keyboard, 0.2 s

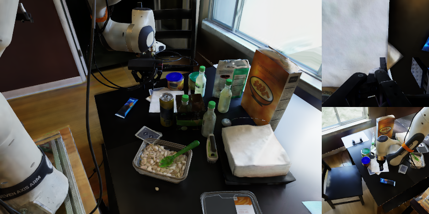R -81 545 782, -2 100 0, -100 -2 6, 34. Camera 635, -2 65 76, 100 4 0

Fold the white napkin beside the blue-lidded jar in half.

> a1 f5
